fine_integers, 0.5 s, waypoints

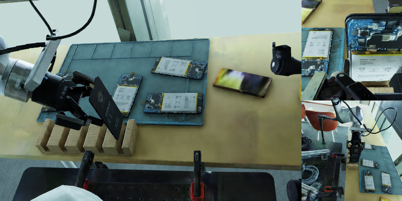R 431 103 136, 2 -84 -54, -100 -2 0, 72. Camera -4 -198 714, 61 25 -75, 17 -97 -19
43119,10257,13635,16369,-15979,8969,7179

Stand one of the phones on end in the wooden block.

43176,10059,10650,16432,-16022,8902,3122
